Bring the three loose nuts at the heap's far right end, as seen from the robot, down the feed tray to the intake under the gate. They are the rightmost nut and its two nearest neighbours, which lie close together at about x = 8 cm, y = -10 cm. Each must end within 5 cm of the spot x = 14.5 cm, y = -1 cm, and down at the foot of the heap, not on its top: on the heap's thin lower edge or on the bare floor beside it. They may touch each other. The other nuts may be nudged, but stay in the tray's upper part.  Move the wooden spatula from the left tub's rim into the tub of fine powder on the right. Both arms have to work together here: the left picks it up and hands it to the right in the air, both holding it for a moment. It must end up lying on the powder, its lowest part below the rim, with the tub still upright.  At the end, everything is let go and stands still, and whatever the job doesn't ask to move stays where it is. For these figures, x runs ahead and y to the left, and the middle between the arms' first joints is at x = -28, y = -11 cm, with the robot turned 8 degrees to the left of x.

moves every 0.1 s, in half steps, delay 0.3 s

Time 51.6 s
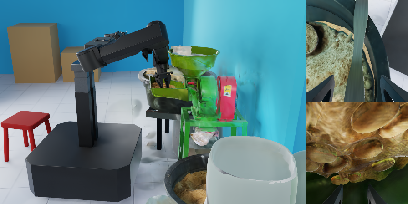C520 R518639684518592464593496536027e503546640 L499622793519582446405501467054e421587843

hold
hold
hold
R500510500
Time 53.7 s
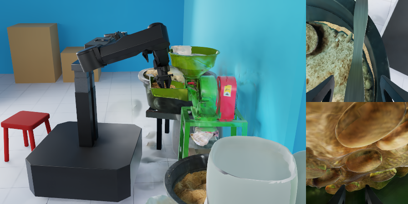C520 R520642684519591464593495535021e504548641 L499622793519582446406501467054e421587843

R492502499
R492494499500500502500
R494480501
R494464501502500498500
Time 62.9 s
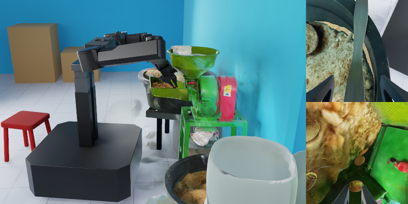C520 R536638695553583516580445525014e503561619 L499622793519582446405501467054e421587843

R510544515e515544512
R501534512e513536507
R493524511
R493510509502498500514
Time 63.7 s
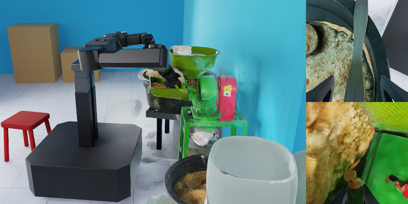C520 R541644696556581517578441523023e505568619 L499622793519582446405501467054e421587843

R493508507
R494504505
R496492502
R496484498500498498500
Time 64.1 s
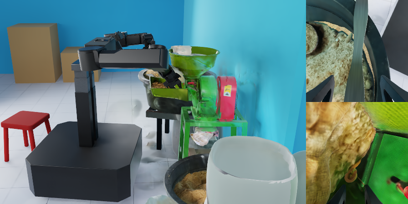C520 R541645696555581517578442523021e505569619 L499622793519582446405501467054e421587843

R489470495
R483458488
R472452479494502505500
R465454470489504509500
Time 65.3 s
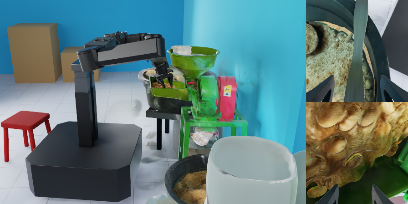C520 R520637687528596497591474533037e501556619 L499622793519582446405501467054e421587843

R490500481483502512500e495464531
R496496484485500508500
R499502486491502507500
R502506486491504507500
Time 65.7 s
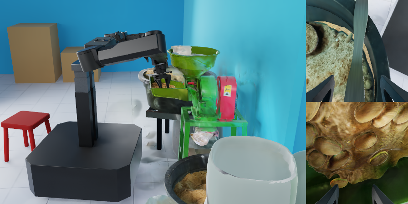C520 R516638684518597486593488536037e501553623 L499622793519582446405501467054e421587843

R501508488491502507500
R503510494494500503500
R506512495
R504512496
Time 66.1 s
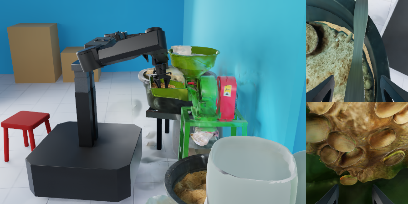C520 R515639682512597480593496536037e502551626 L499622793519582446405501467054e421587843

R504510496
R504506498
R504502498
R504502498
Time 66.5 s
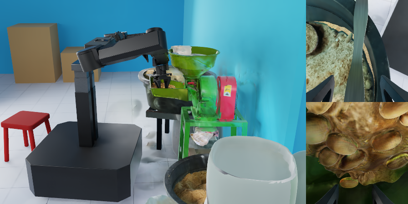C520 R515640682512597479593497536037e502551627 L499622793519582446405501467054e421587843

R504502496
R504502498
hold
hold
hold
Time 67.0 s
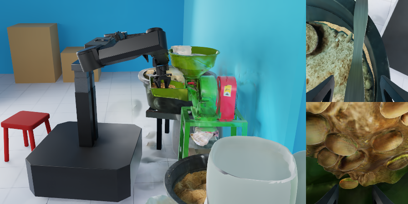C520 R515641682512597479593497536037e502552627 L499622793519582446405501467054e421587843

hold
R500506496496500500500
R499510492492502501500
R499510494494500501500
R498510496
R498512496
R498514496
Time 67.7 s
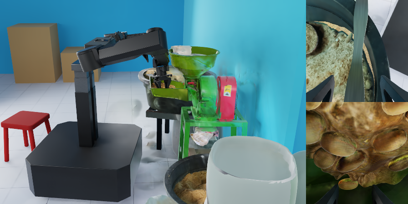C520 R516642681512596476593497536037e503552628 L499622793519582446405501467054e421587843

R498514496
R498512496
R498510496
R498510496
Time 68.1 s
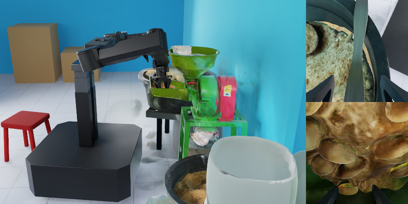C520 R516643681512596476593497536037e503553629 L499622793519582446405501467054e421587843

R497510494
R497510494
R497510494
R497510494
R497510494
R497510494
R497510494
R497510494
R497510494
R500510496498502502495
R502510496498502502495
R502508498498502502495
R506508497498504500494
R508508497498504500495
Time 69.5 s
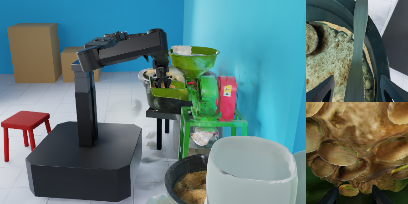C520 R515643681512596476593498537034e504553629 L499622793519582446405501467054e421587843

R508508497500504500494
R510508499
R510508499
R510506499
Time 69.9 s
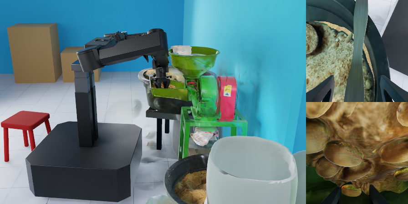C520 R515643681511596475593499538030e504553629 L499622793519582446405501467054e421587843

R510506499
R510506499
R510506499
R510504499
R510502499
R512502499500504500495
R512502499500504500495
R512500499500504498494
R506500497500504500494
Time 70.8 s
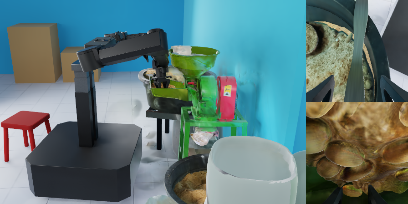C520 R515643681511596475593499538026e504553629 L499622793519582446405501467054e421587843

R504500498500502500494
R504500498
hold
hold
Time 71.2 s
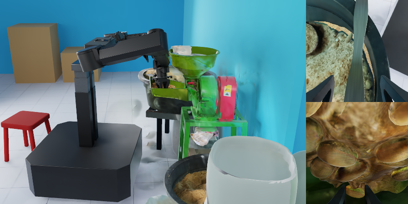C520 R516644681511596475593499536020e504553630 L499622793519582446405501467054e421587843

R502500498500502500495
R502500498500502500507
hold
hold
hold
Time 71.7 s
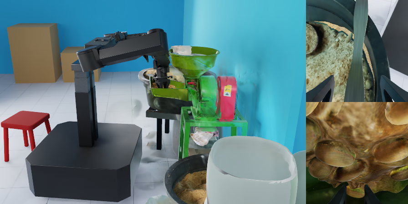C520 R516644681511596475593499536020e504553630 L499622793519582446405501467054e421587843

R502494498
R502488500
R500476502500500498500
R498466504501500494500
R498470502501498494500
R498478502
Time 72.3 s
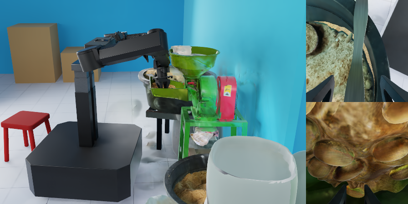C520 R516643681510596475594499535019e504553630 L499622793519582446405501467054e421587843

R494488503
R494490503
R494490501
R494490501
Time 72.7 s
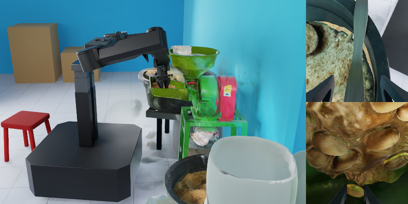C520 R517641681512596474594497534018e503551630 L499622793519582446405501467054e421587843

R496490502e494484503
R498492500e494486503
R500496498
R496502500
R496504500
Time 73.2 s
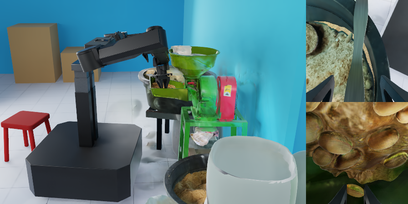C520 R517639682514596476593496535018e502550630 L499622793519582446405501467054e421587843

R496504500
R498504498
hold
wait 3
R505498506508500495500
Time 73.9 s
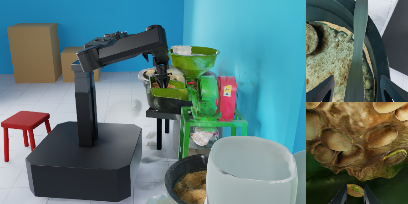C520 R516639682513596476593496536018e502549629 L499622793519582446405501467054e421587843

R509496511515502488500
R515494512522502480500
R518492516530500477500
R518498522530498479500
R523500526528500479500
R536504532528498477500e507550467
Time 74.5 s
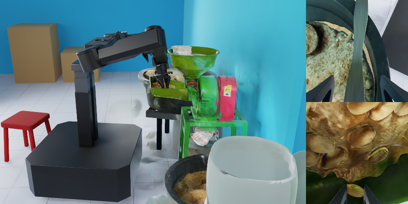C520 R520638684526596489592479533018e501551625 L499622793519582446405501467054e421587843

R544506536527496475500e511556471
R548514531524500481500
R551514529520500482507
R553514525514502482500 Le502488500
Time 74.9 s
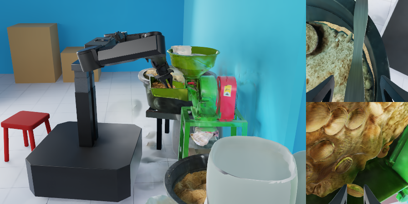C520 R528639691543590508585456529018e501557619 L499622793519582446405501467054e421587843

R546522519509504489500 Le502488500
R536526516505502493500
R530526517 L504496500
R519518508 L504496498
